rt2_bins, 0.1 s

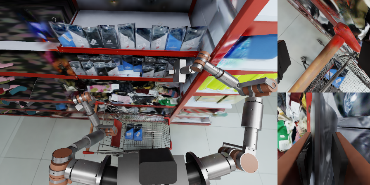R 590 -218 787, 53 17 -83, 85 -6 53, 17. L 472 457 530, 30 3 -95, 60 -78 17, 72. Camera 25 55 1538, 48 -2 -88, -4 -100 0

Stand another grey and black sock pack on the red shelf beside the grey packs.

0 128 128 127 128 128 128 212 128 128 128 128 128 128 0
